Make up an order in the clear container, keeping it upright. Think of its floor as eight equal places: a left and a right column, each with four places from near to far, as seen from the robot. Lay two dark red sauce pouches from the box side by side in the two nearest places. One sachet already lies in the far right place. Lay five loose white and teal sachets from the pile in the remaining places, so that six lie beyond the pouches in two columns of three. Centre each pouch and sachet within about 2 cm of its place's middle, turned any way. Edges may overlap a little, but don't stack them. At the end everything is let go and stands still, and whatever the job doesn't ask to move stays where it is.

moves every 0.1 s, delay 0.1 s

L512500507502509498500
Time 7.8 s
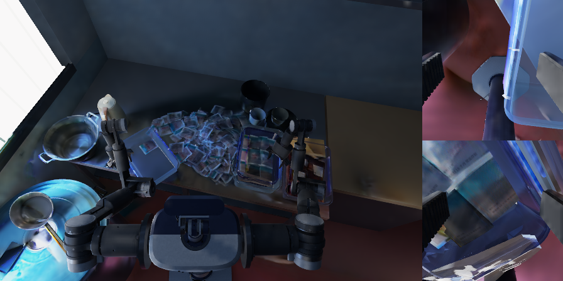C559 R592805396499600494569496427074e609780351 L382808393499600491573507567074e405783351

R502501499 L525502514503517496500
R502501499 L537502520505524495500
L543502524506530494500
L545502525506531494500
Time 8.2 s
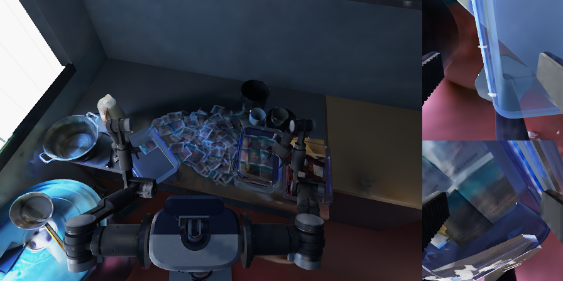C559 R592805396499600494569496427074e609780351 L393808400503600497590498544074e407782352

L545502525506530494500e495500502
L546502525506530494500e489499504
L542503524506530495500
L542503524506530495500
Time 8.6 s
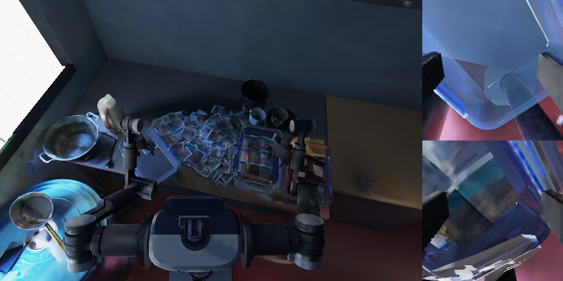C559 R592805396498600494569496427074e609780351 L413809411513599503599487498074e407781353

L543502524506530494500
L544501524505530494500e481488514
L544501525505530494500e476484517
L540507525506530496500
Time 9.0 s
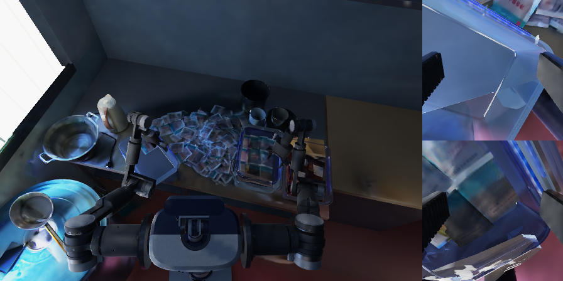C559 R592805396498600494569496427074e609780351 L433809422524597504586480452074e404777357

L543511525506529495500
L543523520504523496500
L539534516503517497500e495488509
L530537508501510498500e493495505
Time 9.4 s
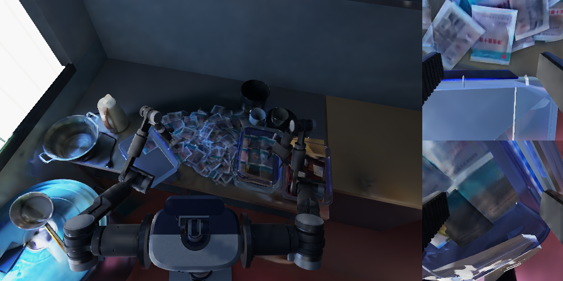C559 R592805396498600494569496427074e609780351 L451816432532595502559481421074e402771362

L515536504
L510527500
L508519498
L506515499e491498503
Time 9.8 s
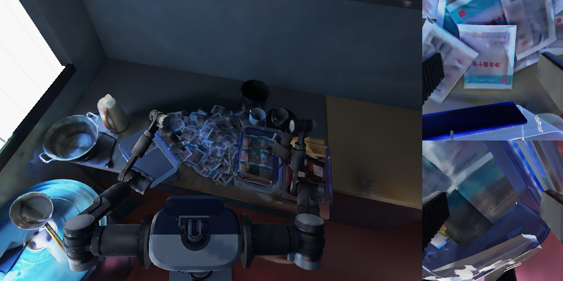C559 R592805396498600494569496427074e609780351 L459827434533594501554482418074e401770363

L506515499e489497504
L500517500
L503515500
L503510499
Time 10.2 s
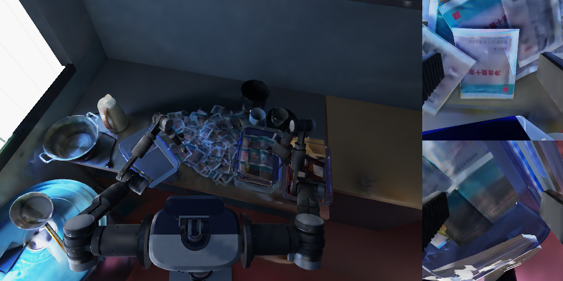C559 R592805396498600494569496427074e609780351 L461833435533594501554482418074e399770363

L501504498e497498502
L500502498e496498502
L498503500
L500502500
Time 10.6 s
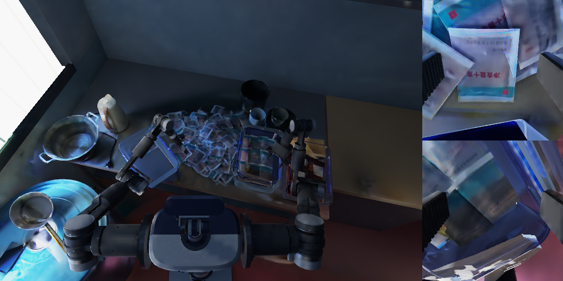C559 R592805396498600494569496427074e609780351 L462834434533595500554482418074e399770363

hold
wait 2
L502503505497499498500
L503506511494498495500
L506509509496499497500
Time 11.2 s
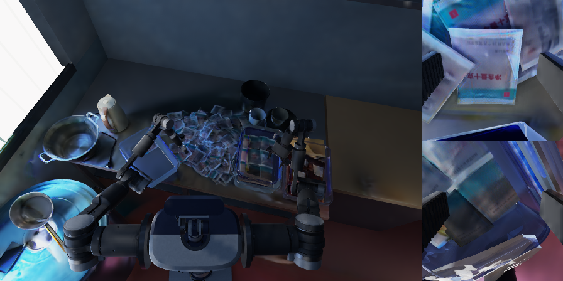C559 R592805396498600494569496427074e609780351 L462836435535594497554478419074e399768364

L508513503
L510517500e501495503
L509518500e500494503
L503514500
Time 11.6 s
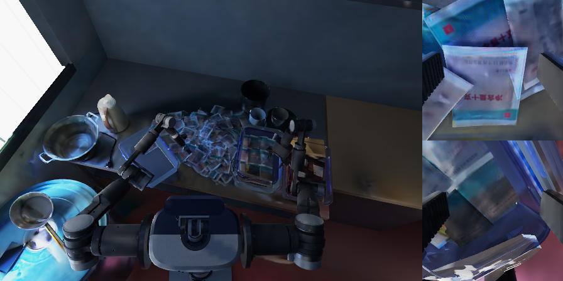C559 R592805396498600494569496427074e609780351 L466842437537593496554474420074e402763367

L504510500
L503505500
hold
hold
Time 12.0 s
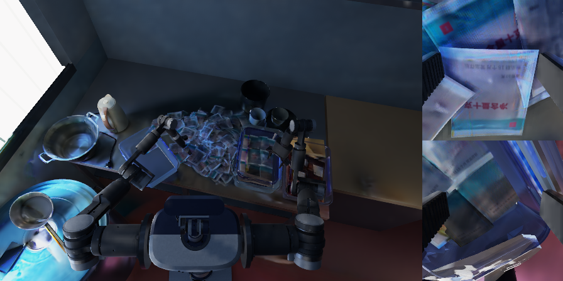C559 R592805396498600494569496427074e609780351 L467845437536593495555475420074e403762367

hold
L502500500
L504500500
L504502500
L503504500
L502503500500500500495e497496503
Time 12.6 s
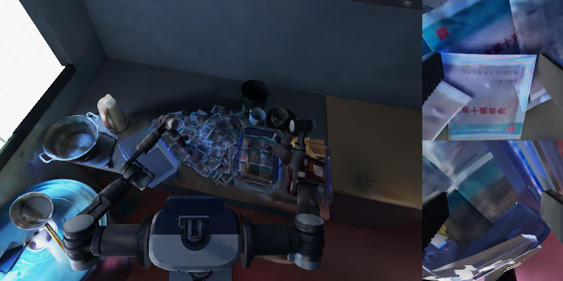C559 R592805396498600494569496427074e609780351 L468846437537593495554475420074e404762367

L501501500500500500495e496497503
L497501501500500500495
L499501500500500500492
L499500500500500500492
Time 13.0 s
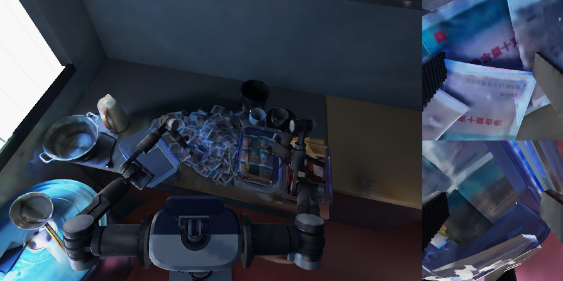C559 R592805396498600494569496427074e609780351 L469846437537593495554474420069e403761368

L500500500500500500492
L500500500500500500492
L500500500500500500492
L500500500500500500494
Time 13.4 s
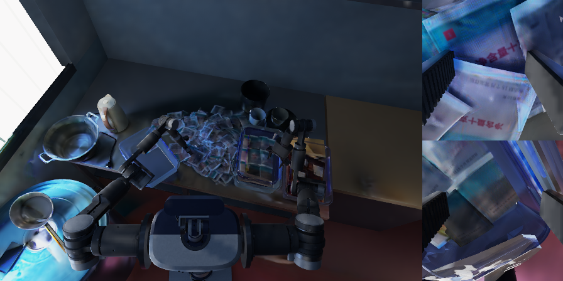C559 R592805396498600494569496427074e609780351 L469847437537593495554475420056e403761368

hold
hold
hold
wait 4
L498496500
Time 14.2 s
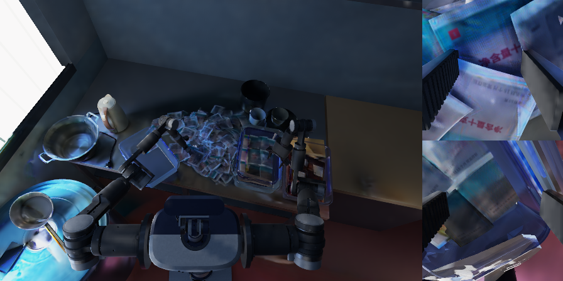C559 R592805396498600494569496427074e609780351 L469847437537593495554475420052e403761368

L496492500
L494489500500500500522
L492487500500500500522
L490488497502507500517
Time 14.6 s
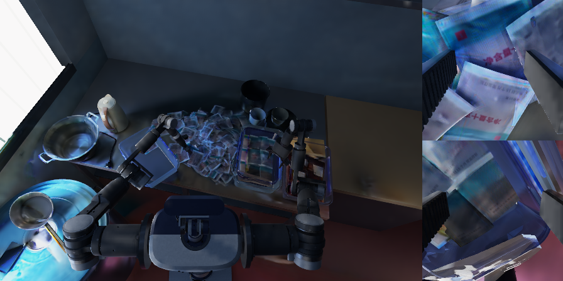C559 R592805396498600494569496427074e609780351 L467843437537593496554475420063e401761368

L488489494504514500505e481497503
L488492493504516499500e481497503
L484496493504516500500
L488499495503512500500
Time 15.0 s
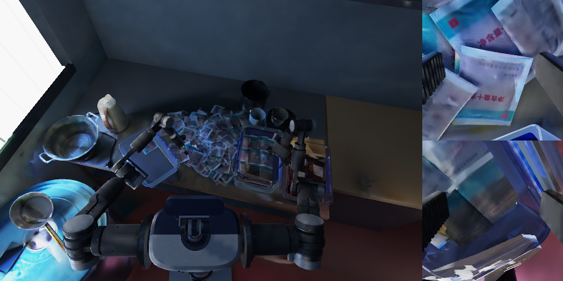C559 R592805396498600494569496427074e609780351 L463839434536593493537478409073e395761369

L490502496502508500500
L496503498501504500500
L500504499
L501502499
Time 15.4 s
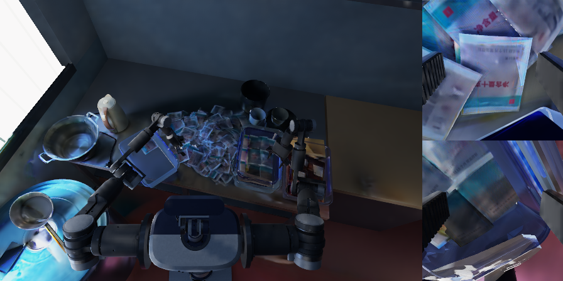C559 R592805396498600494569496427074e609780351 L460839433536593491527481406073e392761369

hold
hold
hold
L501503497505501506500
L501505494509502511500
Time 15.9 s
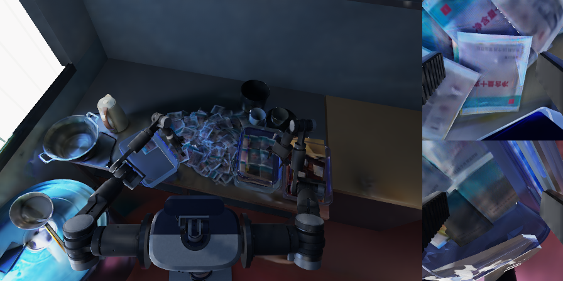C559 R592805396498600494569496427074e609780351 L460839433534594493527483405073e392762368

L503506490511504513500
L502506491511504513500
L504506494506503507500
L503507497
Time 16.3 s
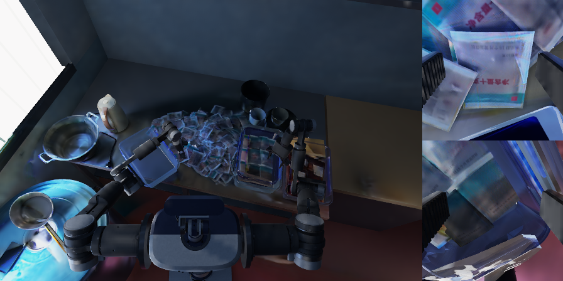C559 R592805396498600494569496427074e609780351 L461841430518598506525501403073e393767366

L502506500
L502506500
L502506500
L502507500
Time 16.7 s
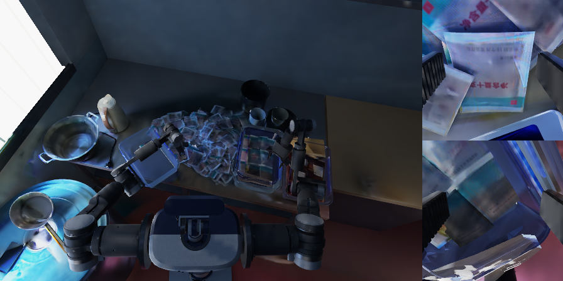C559 R592805396498600494569496427074e609780351 L461844430517598506525502403073e394768365

L502508500
L503509500
L502506500
hold
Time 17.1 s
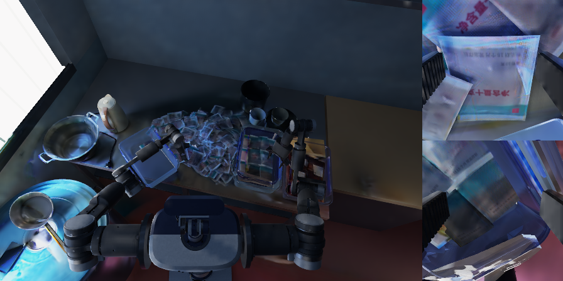C559 R592805396498600494569496427074e609780351 L462847430517598506525502403073e395769365

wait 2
L501501500
L501503500
L501504500
L501506500
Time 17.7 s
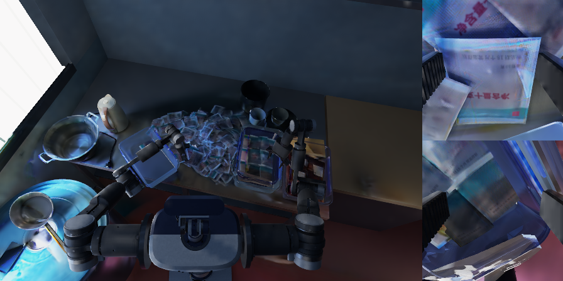C559 R592805396498600494569496427074e609780351 L463848430517598506525502403073e395769365

L501504500500500500495
L501501500500500500495
L501500500500500500495
L500500500500500500492
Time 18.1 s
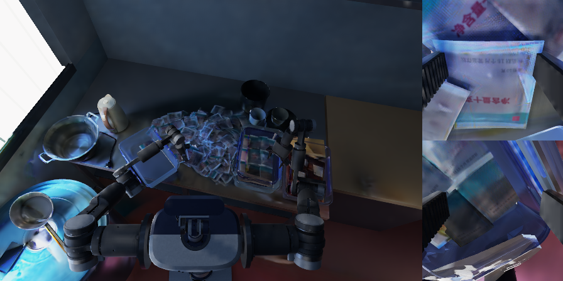C559 R592805396498600494569496427074e609780351 L463849430517598506525502403069e396769364

L500500500500500500492
L500500501500500500492
L500500500500499500492
L500500500500499500492
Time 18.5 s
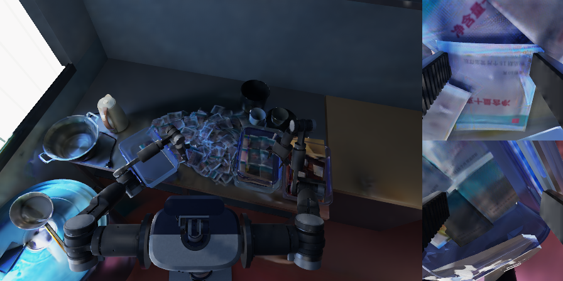C559 R592805396498600494569496427074e609780351 L463849430516598506525502403064e396769364

L500501500500500500495
L500500500500500500506
hold
hold
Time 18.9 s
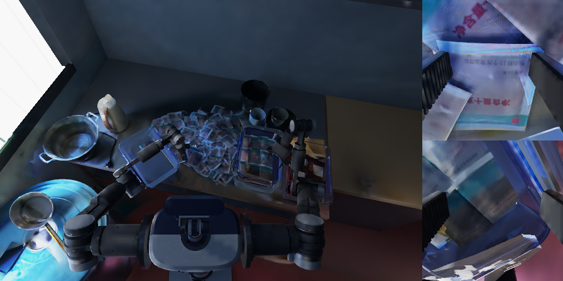C559 R592805396498600494569496427074e609780351 L463849430517598506525502403063e396769364

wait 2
L501497498
L503494497
L509492495
L514491494
L519488498
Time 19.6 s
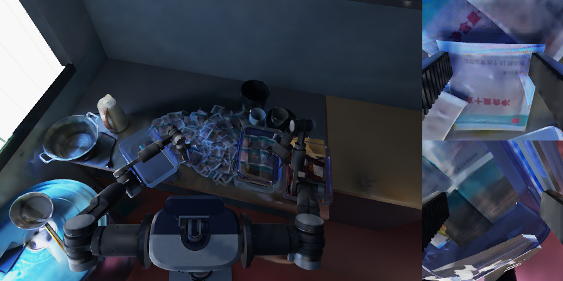C559 R592805396498600494569496427074e609780351 L465847429517598506526502403063e397769365

L523485502
L522478504
L520474504
L513458504
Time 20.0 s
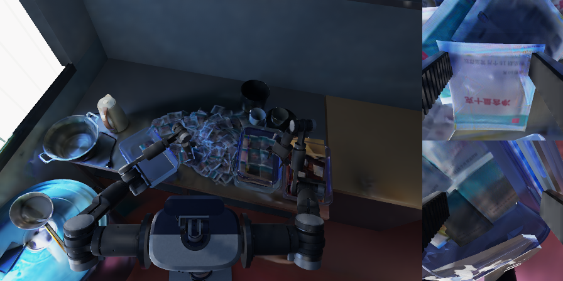C559 R592805396498600494569496427074e609780351 L473840429516598506525502403063e403764366

L507443504
L496436507501499501500
L487435507502497503500
L465451508503494506500
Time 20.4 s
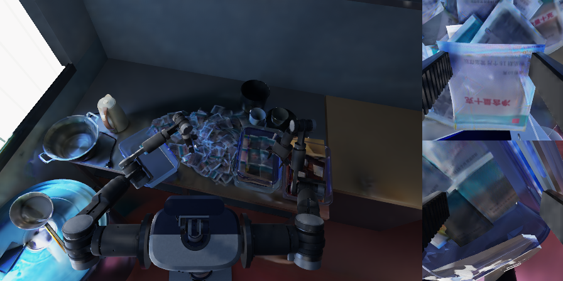C559 R592805396498600494569496427074e609780351 L474819430514599506527502404063e404755371

L447467509504491508500
L435485509504489510500
L433495508504489511500
L431499506504489511500
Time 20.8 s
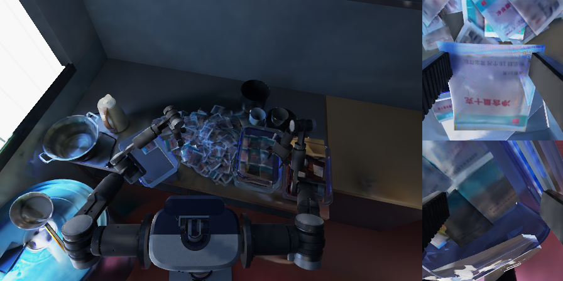C559 R592805396498600494569496427074e609780351 L452806433501599512539510408063e395751373

L431500506504489511500
L431501506503489511500e477512494
L432501506503489511500e480513493
L436509504503489510500
